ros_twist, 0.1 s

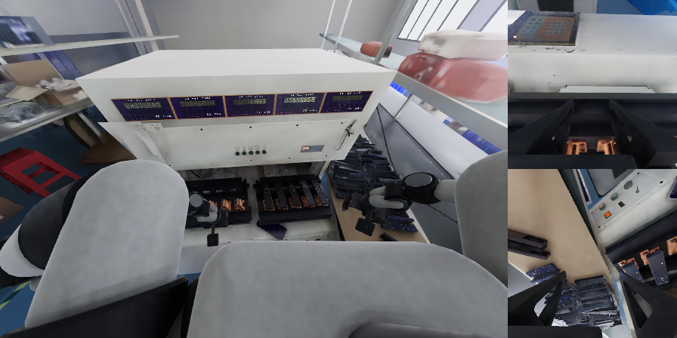R 338 -351 179, 11 -9 -99, 52 86 -2, 88. L 351 231 42, 12 2 -99, -9 100 1, 56. Base. Camera 65 60 715, 70 0 -72, 1 -100 0

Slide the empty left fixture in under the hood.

right_twist: {linear: {x: 0.000, y: 0.000, z: 0.000}, angular: {x: 0.00, y: 0.00, z: 0.00}}
right_gripper: {position: 0.090}
left_twist: {linear: {x: 0.079, y: 0.008, z: -0.001}, angular: {x: 0.01, y: 0.02, z: -0.03}}
left_gripper: {position: 0.056}
cmd_vel: {linear: {x: 0.000, y: 0.000}, angular: {z: 0.00}}
